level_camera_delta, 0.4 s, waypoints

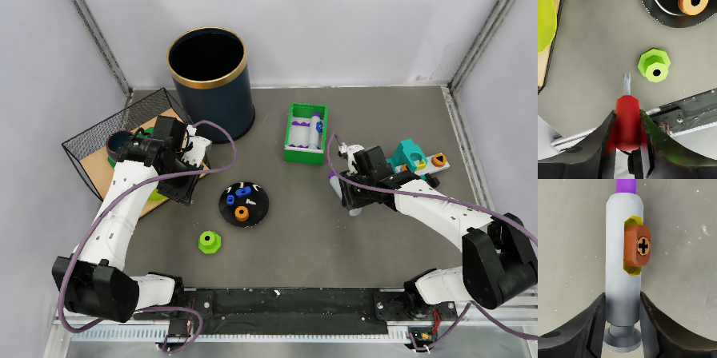R 195 895 428, -28 85 45, 92 11 37, 32. L -231 777 381, 11 96 25, 91 1 -42, 22. Camera 965, -3 87 48, 100 3 0

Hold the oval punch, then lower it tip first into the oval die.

R484454509517505462468 L500500500500500500478
